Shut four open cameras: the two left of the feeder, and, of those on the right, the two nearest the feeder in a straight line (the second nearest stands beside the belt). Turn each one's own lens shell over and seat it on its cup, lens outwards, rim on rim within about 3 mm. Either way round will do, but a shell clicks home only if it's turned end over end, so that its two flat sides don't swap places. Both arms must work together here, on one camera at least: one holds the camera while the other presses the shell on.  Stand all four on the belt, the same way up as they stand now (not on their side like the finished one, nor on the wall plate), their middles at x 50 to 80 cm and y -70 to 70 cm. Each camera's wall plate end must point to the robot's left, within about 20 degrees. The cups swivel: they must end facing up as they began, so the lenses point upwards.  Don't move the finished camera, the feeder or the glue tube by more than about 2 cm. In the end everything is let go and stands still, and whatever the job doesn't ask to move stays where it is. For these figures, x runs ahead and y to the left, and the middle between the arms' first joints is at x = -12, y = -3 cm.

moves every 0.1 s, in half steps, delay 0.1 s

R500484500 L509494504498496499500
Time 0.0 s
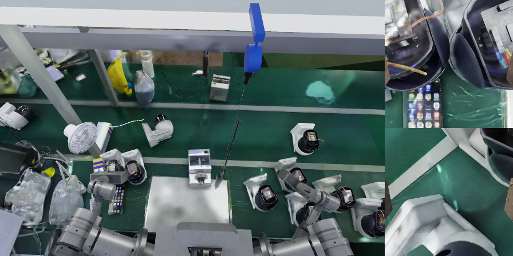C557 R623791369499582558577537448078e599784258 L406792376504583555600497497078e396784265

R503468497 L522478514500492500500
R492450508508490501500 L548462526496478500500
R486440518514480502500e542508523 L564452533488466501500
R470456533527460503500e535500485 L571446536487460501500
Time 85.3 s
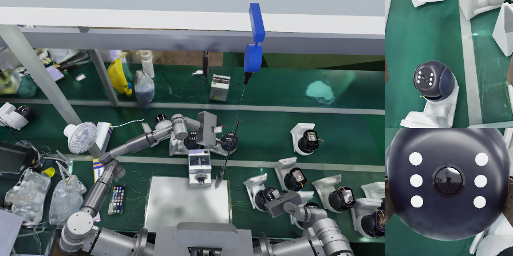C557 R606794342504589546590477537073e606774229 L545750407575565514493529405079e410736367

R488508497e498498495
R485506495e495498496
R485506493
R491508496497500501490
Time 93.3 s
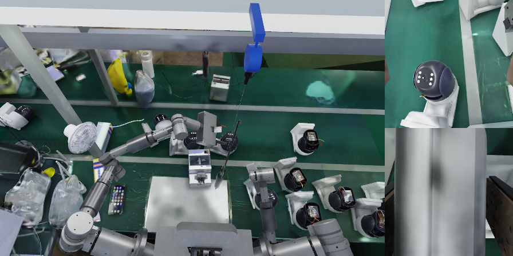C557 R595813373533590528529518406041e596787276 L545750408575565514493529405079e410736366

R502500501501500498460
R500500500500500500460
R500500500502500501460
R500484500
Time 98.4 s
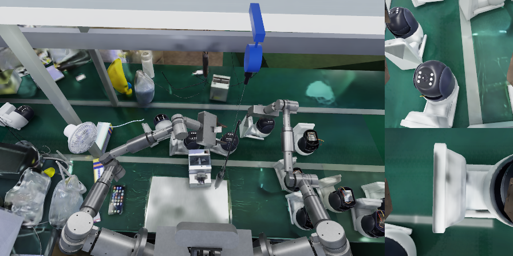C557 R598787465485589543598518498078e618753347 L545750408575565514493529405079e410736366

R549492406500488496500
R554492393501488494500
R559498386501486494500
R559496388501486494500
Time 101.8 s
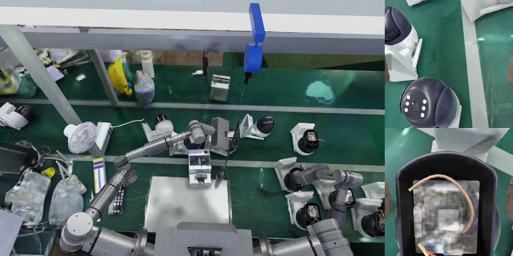C557 R644797377488590542592494539078e646780271 L565770411574566514493528404079e426739364

R498516504 L519514502e520510489
R502510501 L509506500
R503506499499498497488 L507504499
R503504499499498497488 L506504501
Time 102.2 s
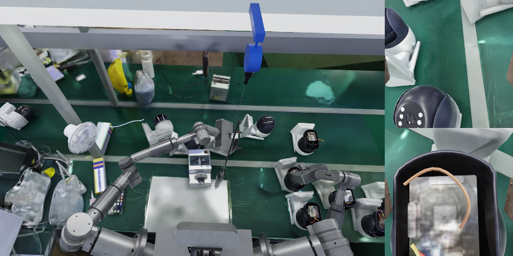C557 R643799379487589543592494539072e645780270 L568771411575565514493529404079e431739362

R504488495501498498494 L503502499
R504474491
R500450489
R501430487500502500500
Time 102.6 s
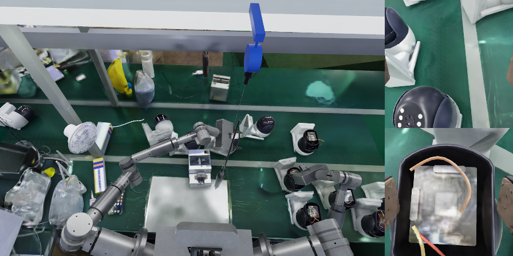C557 R644795376488590542591494540067e646780272 L568771412575565514493529405079e431739362

R489446500496512505500
R476470514492522512500
R454486530487536520500
R440494541481550527500
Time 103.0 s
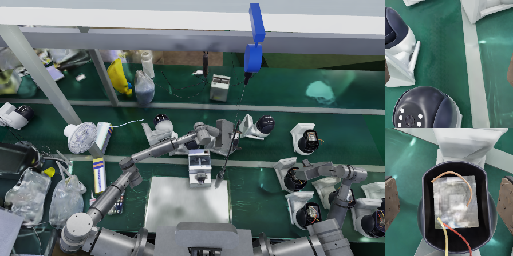C557 R640787378487591539597504523067e645779284 L568771412575565514493529405079e431739362

R427494551479558532500
R421494554478562534500
R418494556478562534500
R418494556477562536500
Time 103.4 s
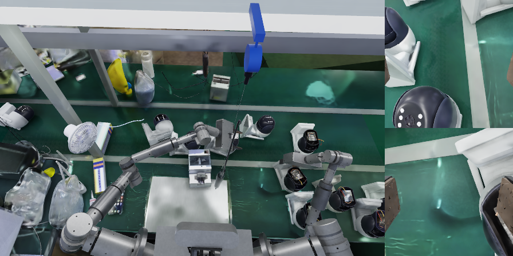C557 R625786389480593531593528475067e631780303 L568771412575565514493529405079e431739362

R419494554477562536500
R421494554478564534500
R419494554478564534500
R418494556477562536500
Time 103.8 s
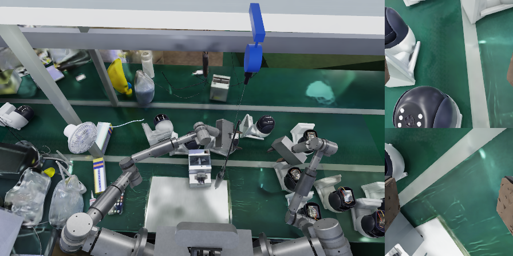C557 R609785400470592527560540430067e613778316 L568771412575565514493529405079e431739362

R419496554477562536500
R419496554477564536500
R429496547482554531500
R439494538484546526500
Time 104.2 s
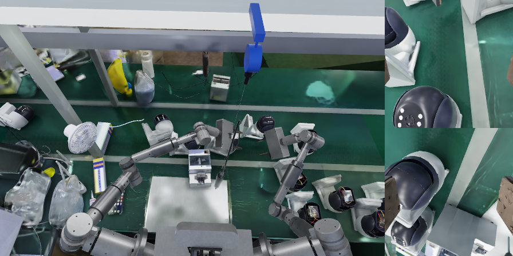C557 R593785411460587529511536407067e597773322 L568771412575565514493529405079e431739362

R458496525490532517500
R473498516495516511500
R488500508496508505500
R497498503
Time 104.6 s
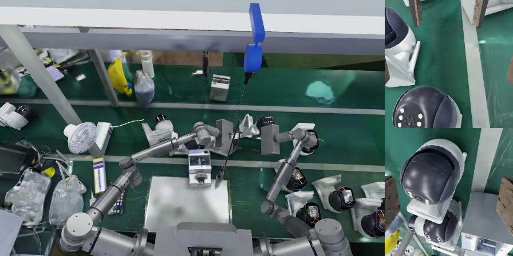C557 R587784415457585531492531405067e590771323 L568771412575565514493529405079e431739362

hold
hold
hold
R504500495504492495512
R510500493508486492512
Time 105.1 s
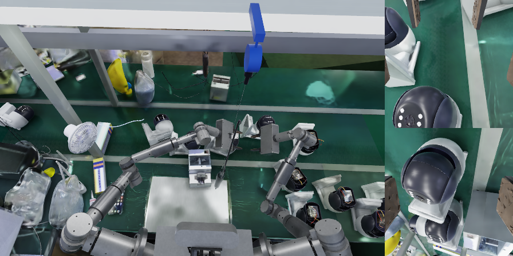C557 R587784415457585531494531405073e590771323 L568771412575565514493529405079e431739362

R522500486516472483500
R532498477522460475500
R545498468528446467500
R552498462532434462500
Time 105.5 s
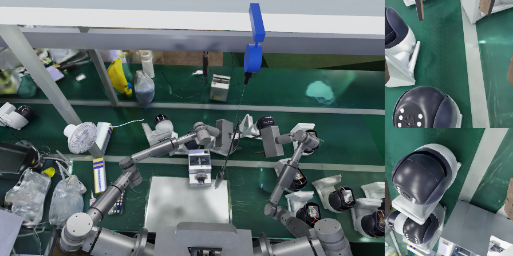C557 R593783410463587533529544415078e598775319 L568771412575565514493529405079e431739362

R570498452532430457500
R583496443530428457500
R594494432529430456500
R597494429529430456500
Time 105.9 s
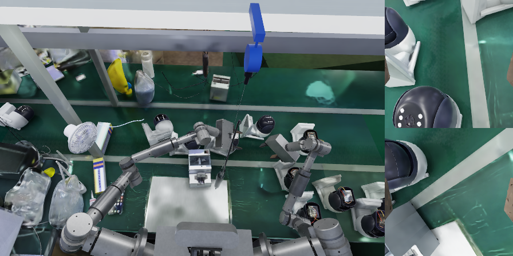C557 R609782399472589536579543456078e617780310 L568771412575565514493529405079e431739362

R601496427524432456500
R603496426519436458500
R601494427515442461500
R598492428514444463500
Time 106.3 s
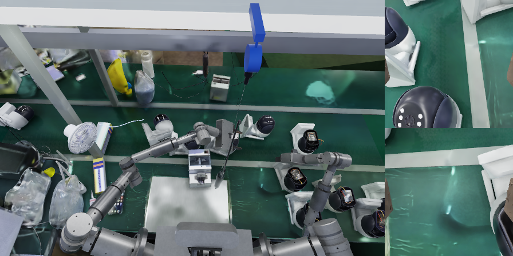C557 R629781383481590539598517508078e637780295 L568771412575565514493529405079e431739362

R584494439512452468500
R571496449510462474500
R548506467506476481500
R530516481503486488500
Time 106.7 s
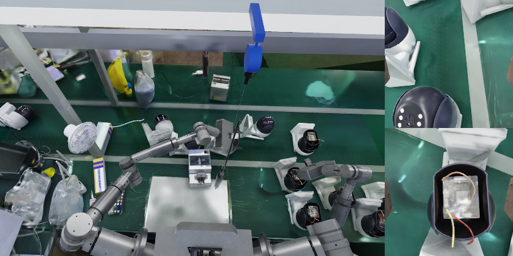C557 R644780373488590542593496536078e650778281 L568771412575565514493529405079e431739362

R512520492500492496500
R503520499
R501514503
R502510501
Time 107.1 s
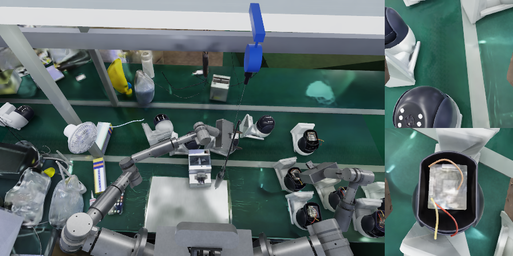C557 R645783373488590542592494540078e651777276 L568771412575565514493529405079e431739362

R500506500
R500506500
hold
hold
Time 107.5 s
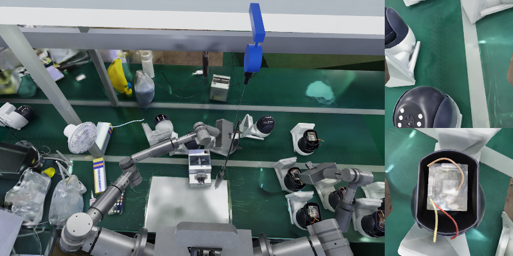C557 R645784373488590542592494540078e651778276 L568771412575565514493529405079e431739362

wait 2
R497508507496502498500
R495516515495502498500
R490530526489502495500
R489542535484504493500
